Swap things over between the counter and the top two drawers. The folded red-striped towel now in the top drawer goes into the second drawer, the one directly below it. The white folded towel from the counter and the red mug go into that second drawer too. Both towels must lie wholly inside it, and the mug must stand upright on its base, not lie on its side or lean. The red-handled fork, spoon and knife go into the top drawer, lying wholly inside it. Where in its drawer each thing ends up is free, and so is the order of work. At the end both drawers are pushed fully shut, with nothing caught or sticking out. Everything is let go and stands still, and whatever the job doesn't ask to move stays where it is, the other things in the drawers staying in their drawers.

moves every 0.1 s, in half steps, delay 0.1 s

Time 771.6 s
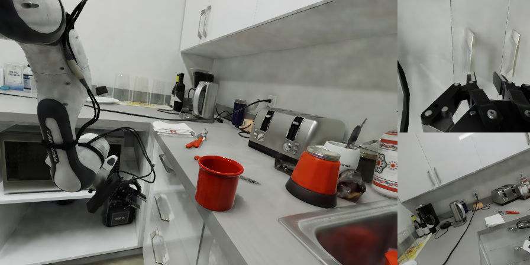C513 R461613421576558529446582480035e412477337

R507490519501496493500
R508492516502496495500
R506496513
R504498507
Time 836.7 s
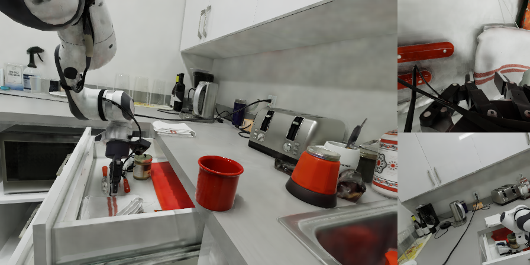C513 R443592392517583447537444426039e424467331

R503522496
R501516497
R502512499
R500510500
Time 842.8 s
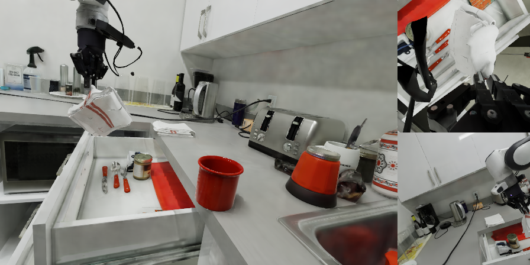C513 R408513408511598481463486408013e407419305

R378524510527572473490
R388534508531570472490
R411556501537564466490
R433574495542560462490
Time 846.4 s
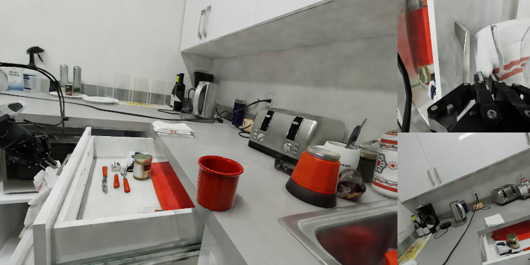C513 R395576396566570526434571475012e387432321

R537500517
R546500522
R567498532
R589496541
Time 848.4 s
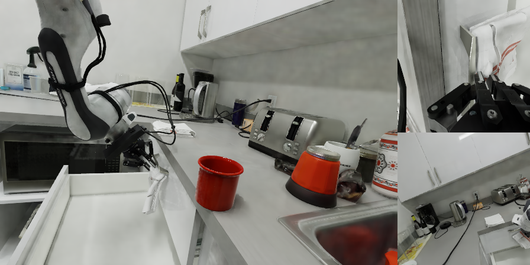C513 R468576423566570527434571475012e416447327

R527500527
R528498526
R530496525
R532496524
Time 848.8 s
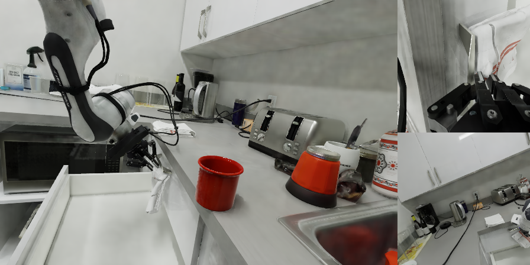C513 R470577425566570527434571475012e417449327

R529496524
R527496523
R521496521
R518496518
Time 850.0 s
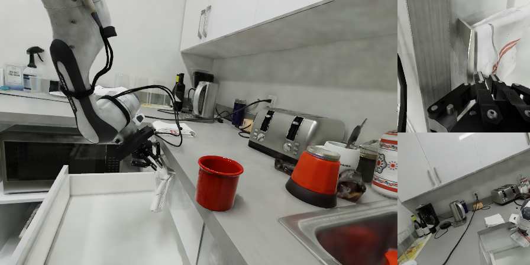C513 R473577427565572526433570474012e418452328

R511488504
R510488502
R510488502
R510488502
R510488502
R504500500501500497490
R496512497500498500490
R473548491497496504490
R451582482497494508490
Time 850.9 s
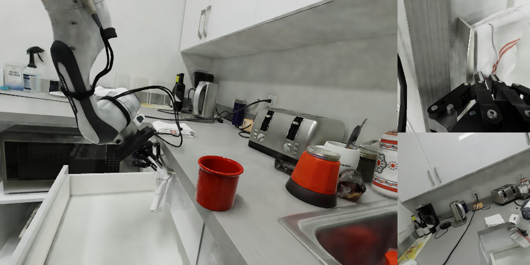C513 R473578428565572526433570474012e419453329

R422620472495490512490
R398646465494488516490
R388640457495490518490
R388622452495490518490
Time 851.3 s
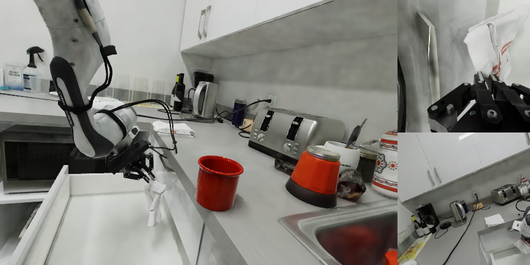C513 R463596424559577526431564467012e418460331

R388594443494492519490
R387570437494492519490
R384562427493492521490
R383562419490492525490
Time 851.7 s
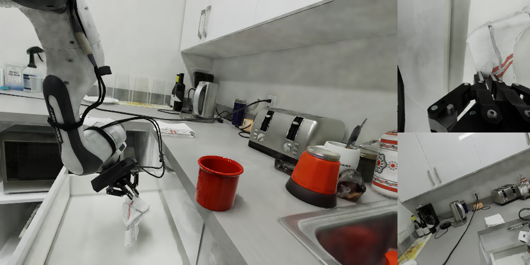C513 R451609418551582526428557461012e417465334

R385568414486490527490
R389574414485490529490
R399576420486490527490
R409574427486490527490
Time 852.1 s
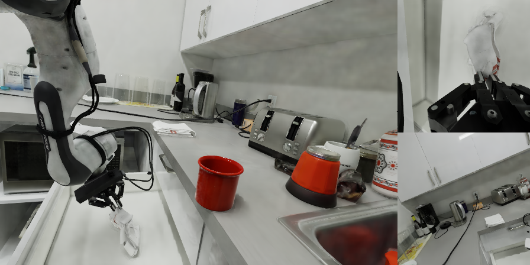C513 R439619410541588523424547454012e417468334

R418574433485490525490
R424574439485492525490
R427576447487492524490
R425578452488494526490
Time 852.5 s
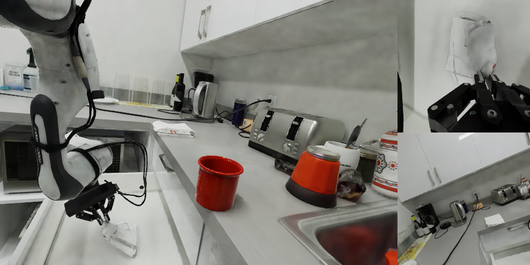C513 R432629404532593520423538448012e419473334

R430572456489494523490
R433562459490496520490
R439548465493498517490
R440540465494498514490
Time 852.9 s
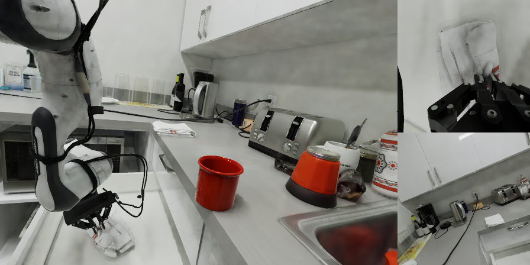C513 R430634402527595518423532445012e421478334

R442534464493500512490
R442532464493500512490
R444532463493500512528
R444530463495500512528
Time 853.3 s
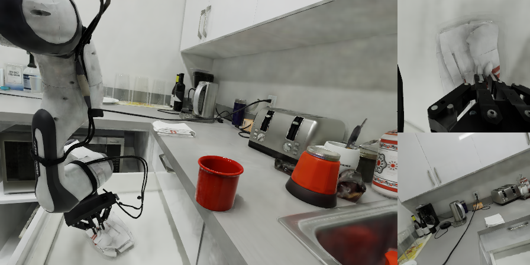C513 R430635403526595518423532444012e422479334

R446530462495502512528
R449528465495502512518
R463516474495502509509
R479502484498502505500
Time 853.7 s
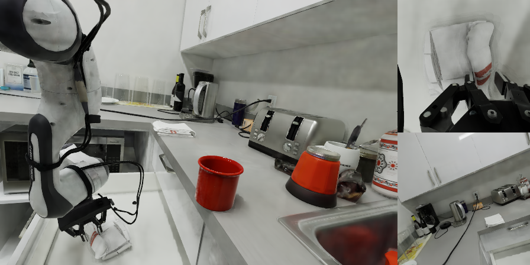C513 R424639400523596516422528443040e422481334

R489500486
R490500485
R491500486
R494498487
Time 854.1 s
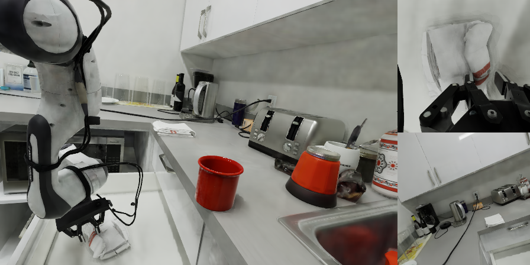C513 R424639399521596516422527444040e422481334

R495498489
R495498489
R496498491
R497498490
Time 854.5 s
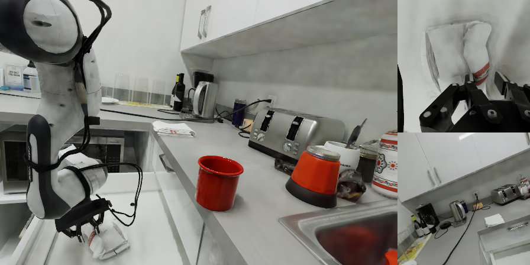C513 R423639399521596516422527444040e422481334

R497498490
R497498490
R497498490
R497498490
R497498490
R498498492
R498498492
R498498492
R498498492
R498482492
R498468492
R498422492
R501380493
R508332498500510500500
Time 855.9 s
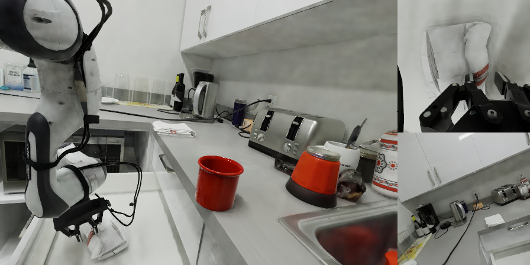C513 R422636398519597516421525444040e423476333

R517294503502520499500
R526282503504538500500
R533286495504550500500
R535302490503558501500
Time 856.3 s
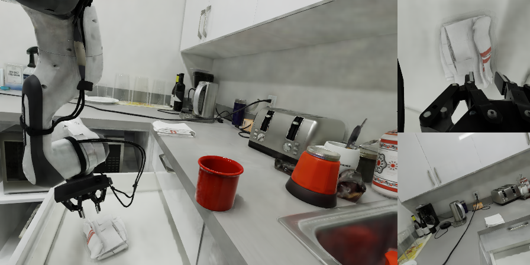C513 R422611404517597517412523458040e424459328

R533318486504564503500
R530328488504568503500
R528334489504570503500
R526336490504572505500
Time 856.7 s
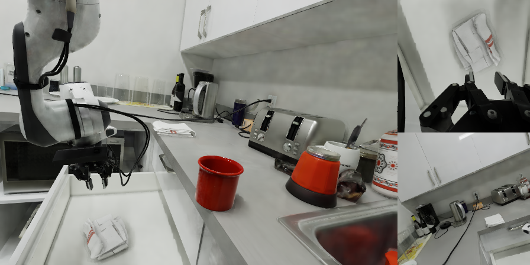C513 R426588407516598515402518489040e424442320

R527336491504572505500
R530338492504572505500
R530338492504572505500
R531342496505572506500
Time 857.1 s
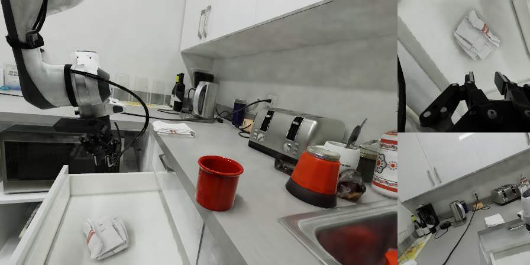C513 R429568410514598513404511524040e422431311

R533346499505572506500
R543356506507570510500
R549362514509568514500
R563374529512566516500
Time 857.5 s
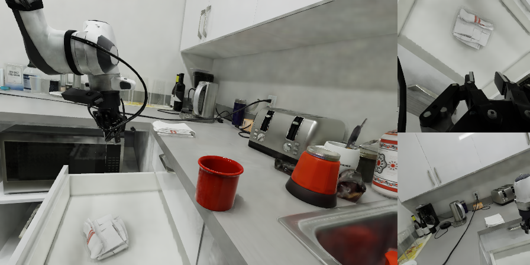C513 R434548413511598514417501555040e419424304

R575384539514566520500
R592406557519562526500
R605422569522558532500
R622450585526550536500
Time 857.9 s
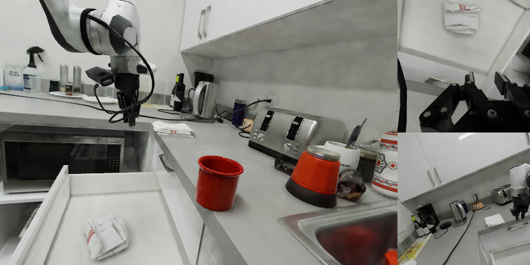C513 R448534421504597523438484577040e422423302

R631474601530542539500
R638496613535534539500
R640508623539528539500
R624510617537522535500
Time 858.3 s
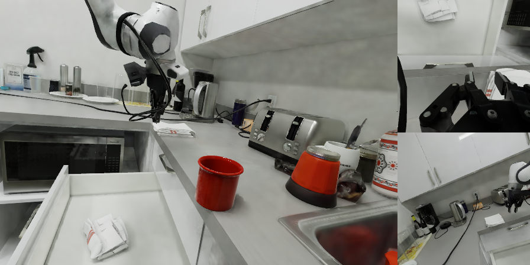C513 R468532433492592539461462584040e433432303

R607506610533518531500
R575498590525512523500
R547490573520508517500
R518484551512502510500
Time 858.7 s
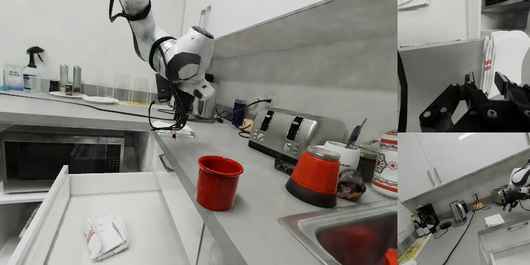C513 R484535443485584552475446580040e444446307

R499480534505498506500
R491478522
R487478515
R486480511
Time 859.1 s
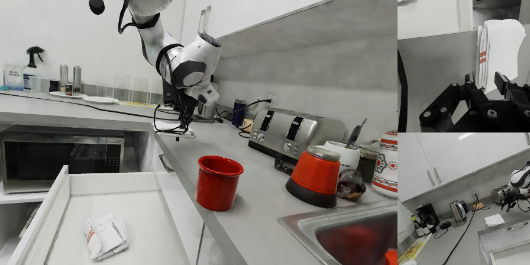C513 R486535447484582555477442579040e446450309

R486482507
R487484506
R491490504
R494496501
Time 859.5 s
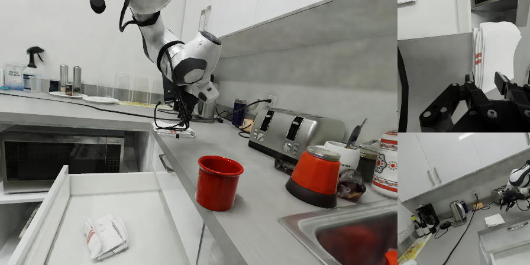C513 R484533448482582555476443578040e445450309

hold
R503502496
R505502496
R505502496
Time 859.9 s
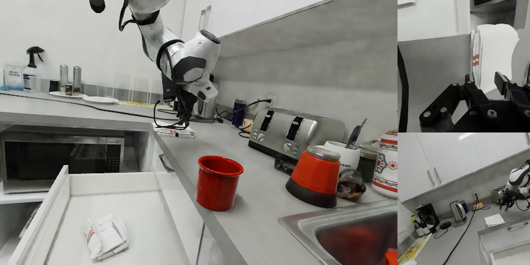C513 R484533448482582554476443578040e445450309

R503500496
hold
hold
hold
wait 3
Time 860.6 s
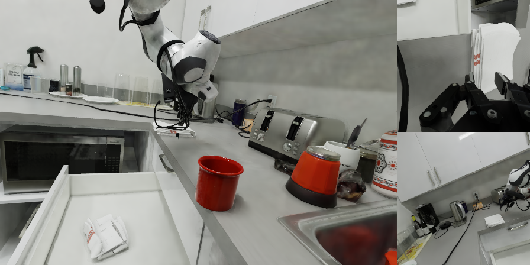C513 R484533448482582554476443578040e445450309

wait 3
R498502496
R495512507
R490522516
R482540536
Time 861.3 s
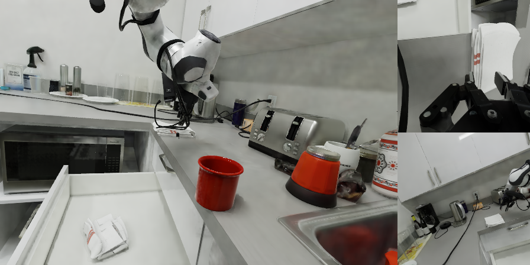C513 R484533448483583554475444579040e444451310

R477556553
R483560557
R491558555
R503552543504506500500
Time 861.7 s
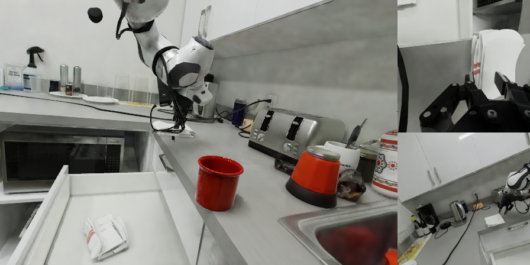C513 R479539453482583552473445579040e443455314

R510544535504508500500
R516540528504508500500
R516538528504508500500
R515534526504506500500
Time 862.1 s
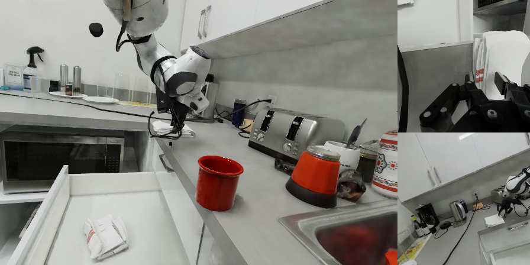C513 R478545455481583552474445579040e442459317

R514532524504506498500
R513524522504506498500
R514520520505506497500
R513516518504506498500
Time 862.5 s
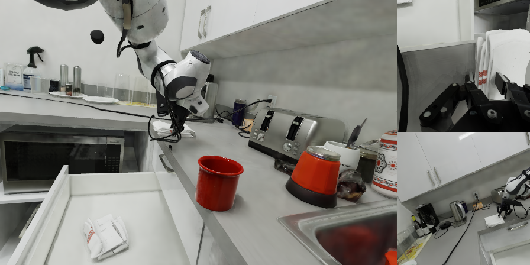C513 R478546456481583552474444579040e442461318

R514516515504506498500
R514516515504506498500
R511516514504506498500
R511516514504504498460
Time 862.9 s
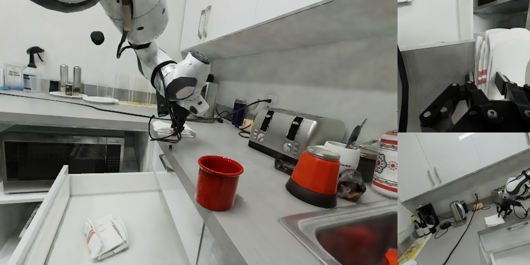C513 R479547456482583553475444579040e442462318

R507516510502504499460
R504514505500502500463
R501516497500500500473
R500506500500500500484
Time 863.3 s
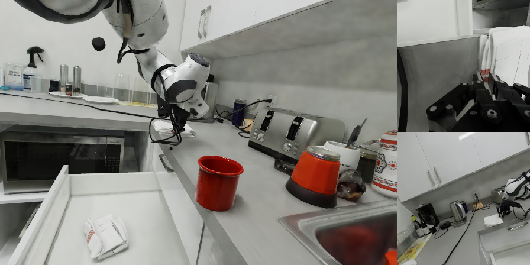C513 R480549458483582554476443579009e442465319

R497496499500500500491
R497484499500498500491
R496472500500498500491
R495438504
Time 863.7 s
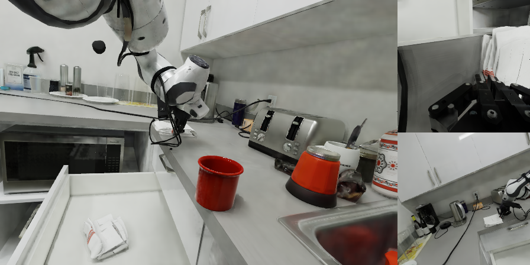C513 R480549458484582554476443579009e442465319

R493404508499500498491
R490368516499500489491
R484344517497498481491
R481348516498498477491
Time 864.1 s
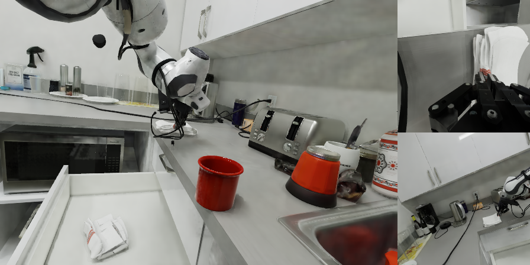C513 R480537462487581557474442577009e440462320

R484366508497498475491
R490402498494498478491
R495432489494500483491
R500460482493500490491
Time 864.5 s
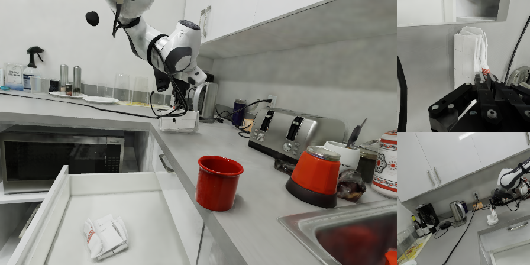C513 R478521467496581558467444576009e436455320

R501476479493500495491
R502482477494500496491
R500482478495500498491
R498482479
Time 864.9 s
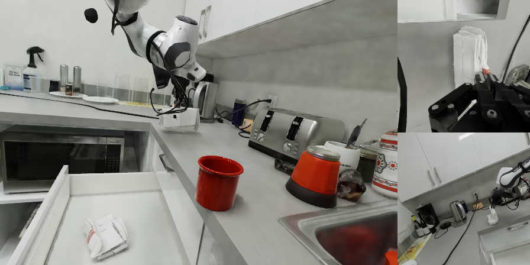C513 R479520467498582558467445577009e434454320

R497480479
R495482480
R494486483
R494492487
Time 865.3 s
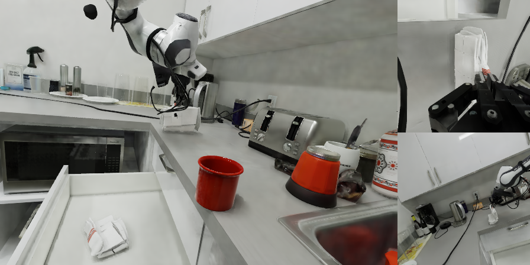C513 R479518465499582557466446577009e434452320

R495500494
R496504497
R498506501
R500504504
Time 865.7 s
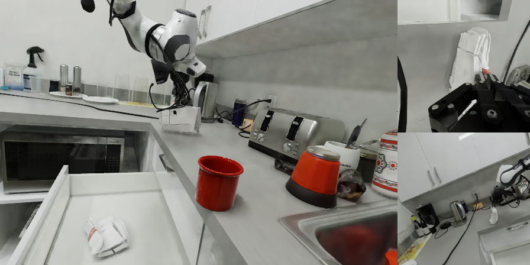C513 R478518463499583555466448578009e434450319

R501500506
R503498505
R503498505
R503498505
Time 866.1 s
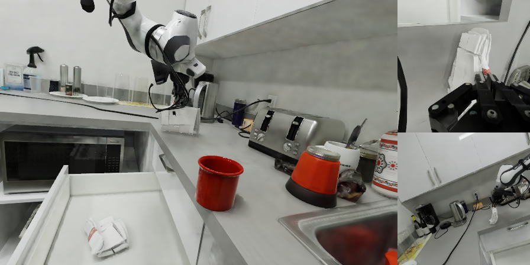C513 R478518463498583555467447578009e434450319

R503498505
R501498506
R501498506
R495484504
R492468502
R475438499
R459412493
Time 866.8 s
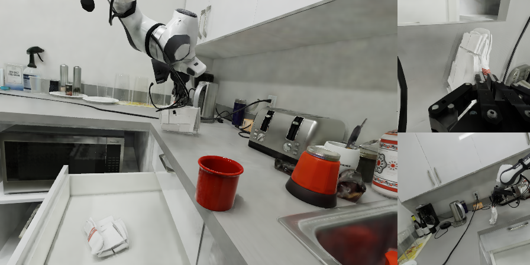C513 R478515464498583556467446577009e433448318

R415418490496498502491
R375436485491496504491
R336472487487498506491
R313498487486498507491
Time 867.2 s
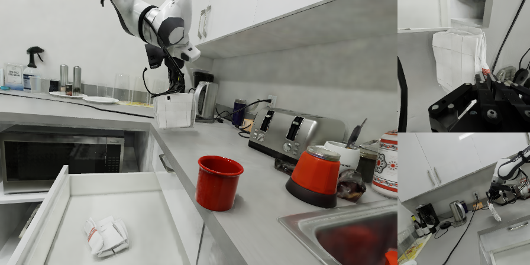C513 R464503466496582557465445576009e428442317

R307518487486498507491
R311528487487500506491
R326546489489500505491
R336560493490502503491
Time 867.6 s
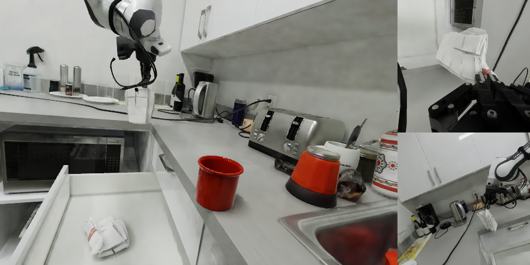C513 R433506467488585552464448577009e420437318

R362594496492502502491
R382620500493504499491
R418650505496504497491
R445674511498504496491
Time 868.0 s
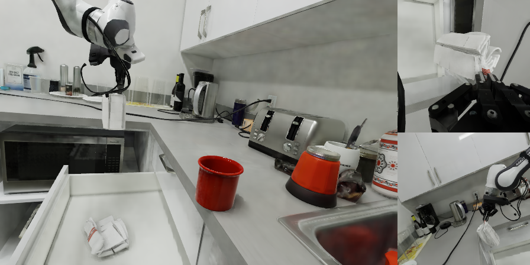C513 R412521467485586548464450579009e414439322

R474688515500504496491
R490694520500506496491
R498694523502504495491
R499690530503504496491
